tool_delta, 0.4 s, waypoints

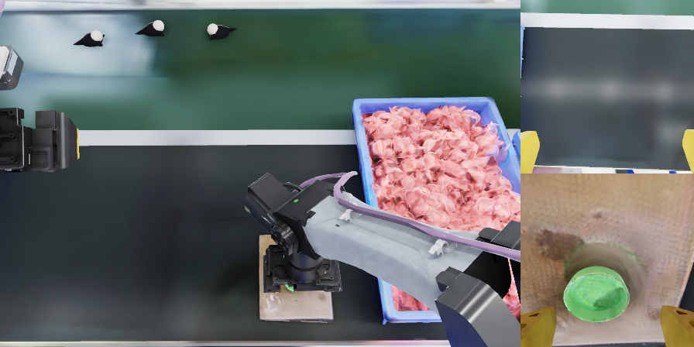R 64 677 196, 3 100 -4, 100 -3 1, 65. L -283 392 275, -2 87 49, 100 0 4, 93. Camera 702, 0 86 52, 100 0 0

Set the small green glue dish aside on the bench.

R508494509503504501499
